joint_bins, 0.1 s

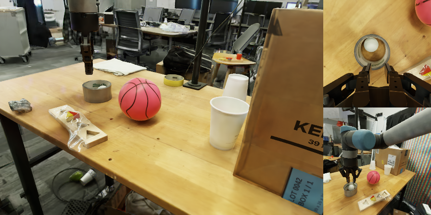R joints -176 -77 100 -112 -90 46, 542 175 111, -1 0 -100, -67 -74 1, 26. Camera 115 -371 312, 76 48 -44, 56 -83 6

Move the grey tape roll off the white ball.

126 129 132 124 128 126 77
